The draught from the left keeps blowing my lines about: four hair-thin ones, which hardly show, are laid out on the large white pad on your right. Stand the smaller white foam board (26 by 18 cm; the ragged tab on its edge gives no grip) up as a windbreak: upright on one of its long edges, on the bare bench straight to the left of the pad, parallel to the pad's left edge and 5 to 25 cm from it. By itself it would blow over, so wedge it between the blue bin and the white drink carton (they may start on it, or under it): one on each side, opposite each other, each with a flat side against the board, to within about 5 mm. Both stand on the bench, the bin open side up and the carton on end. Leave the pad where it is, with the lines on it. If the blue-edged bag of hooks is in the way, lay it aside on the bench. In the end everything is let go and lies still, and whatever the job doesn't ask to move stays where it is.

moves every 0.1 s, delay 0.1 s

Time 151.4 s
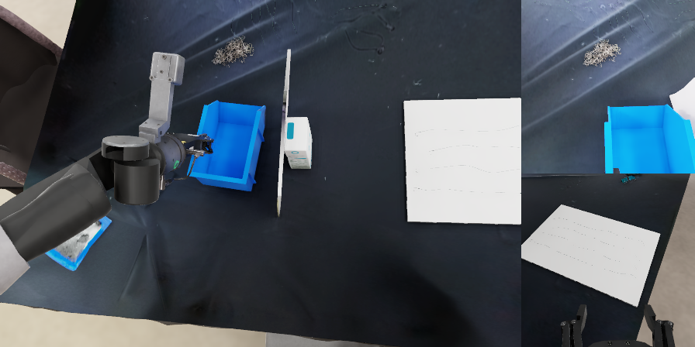C570 R611677270473561575594501533070e576649160 L440694330508587549599501483003e383603246

L508501498500492499499
L505500500
L500498502
L500498502
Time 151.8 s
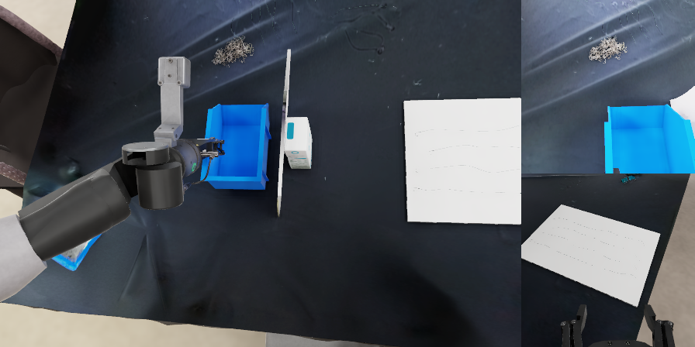C570 R611677270473561575594501533070e576649160 L442694329503587549600500493003e385606249

L500499502
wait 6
L506506500
L513512500
L516513498
L515511497
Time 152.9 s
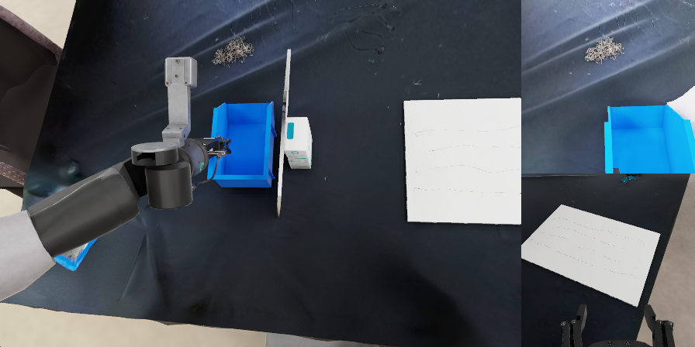C570 R611677270473561575594501533070e576649160 L446696329503587550600500494003e386608251

L512506498
L510504498
L509502499
L510502499
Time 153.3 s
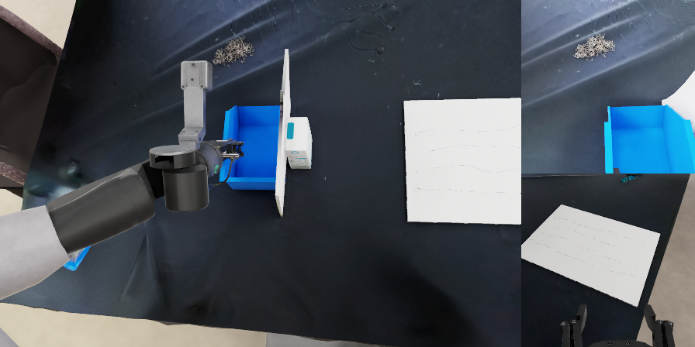C570 R611677270473561575594501533070e576649160 L450699329503587550600500493003e389610254

L510501499
L510501499
L506500499
L503500500e500505498
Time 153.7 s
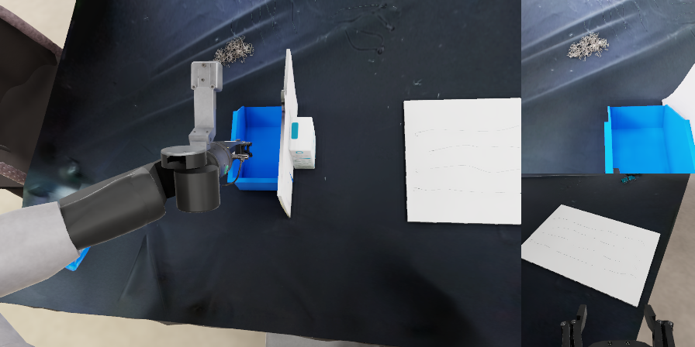C570 R611677270473561575594501533070e576649160 L454699328503587549600500493003e390611256

hold
hold
hold
hold
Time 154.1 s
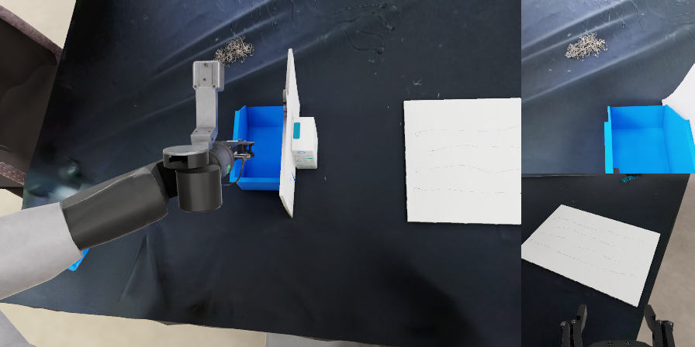C570 R611677270473561575594501533070e576649160 L455699328503587550600500493003e390612256

hold
L499501499
hold
L499501499501500500529
L500501499501500500529
L500502499500500500521
L500502499499500500505
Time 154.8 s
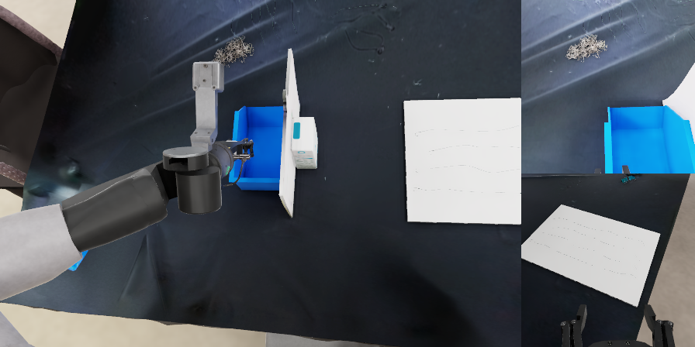C570 R611677270473561575594501533070e576649160 L454699328503586550600500493028e390612256

hold
hold
hold
L501490498500500500506
L500480497500500500506
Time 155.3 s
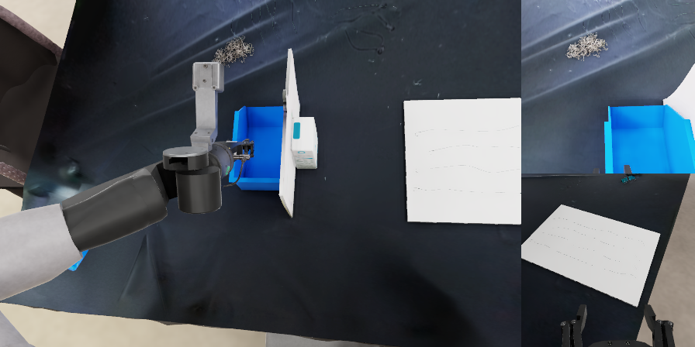C570 R611677270473561575594501533070e576649160 L454699328503587550600500493031e390611255

L491463499501503499508
L481454500501507500505
L463461506502511500534
L452472509502516500532
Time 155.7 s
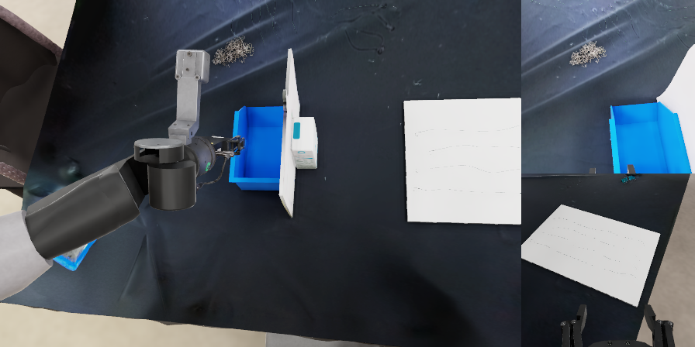C570 R611677270473561575594501533070e576649160 L450686326508587549599500484045e385606249

L453483507501511501520
L465487506501507500505
L483492503500504500500
L491496502
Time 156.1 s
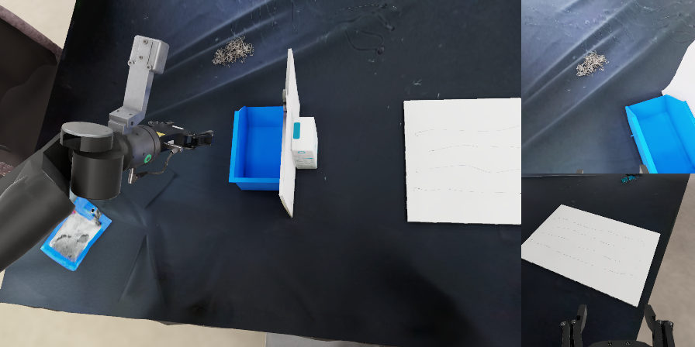C570 R611677270473561575594501533070e576649160 L436680329517587547594500467070e379601236

L499497502
L499498501
L500498501
L500498501
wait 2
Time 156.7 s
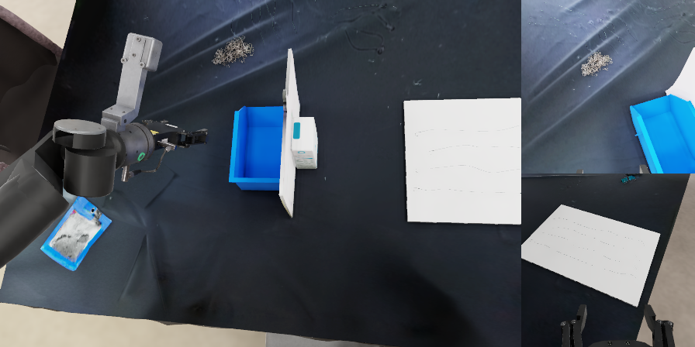C570 R611677270473561575594501533070e576649160 L435679329516587547595500468070e379600236

hold
hold
hold
hold
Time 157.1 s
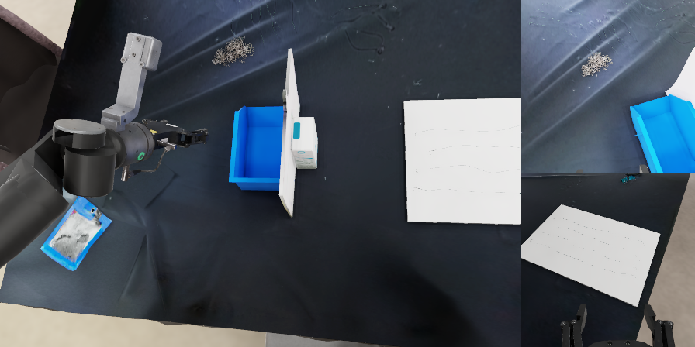C570 R611677270473561575594501533070e576649160 L435679329516587547595500468070e379600236

hold
hold
hold
hold
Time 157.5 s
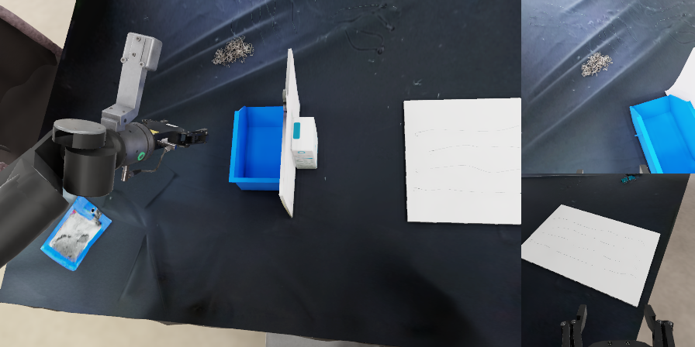C570 R611677270473561575594501533070e576649160 L435679329516587547595500468070e379600236

hold
hold
hold
hold
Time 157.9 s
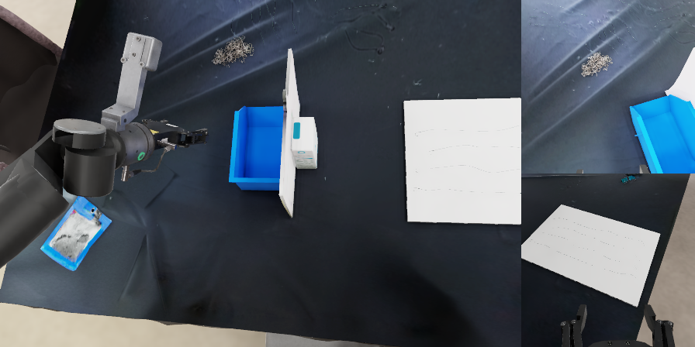C570 R611677270473561575594501533070e576649160 L435679329516587547595500468070e379600236

done
